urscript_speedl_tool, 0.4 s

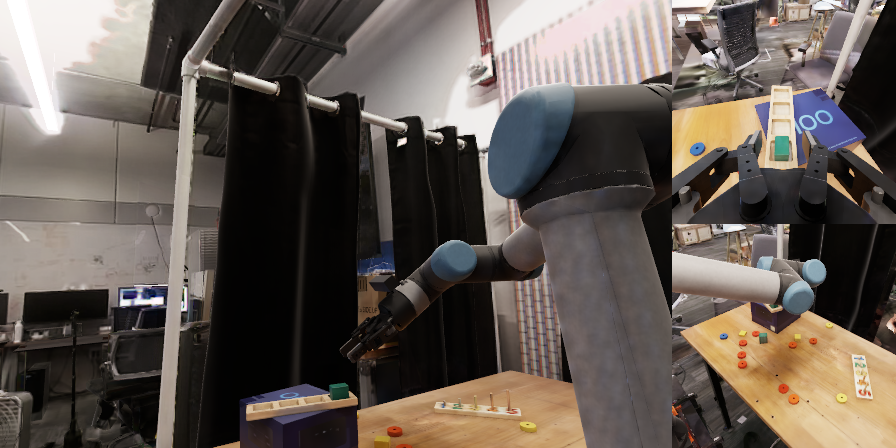R 26 150 801, -79 58 -21, -26 0 97, 47. Camera 369, 1 -15 99, 100 5 0

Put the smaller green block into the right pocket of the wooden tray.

halt
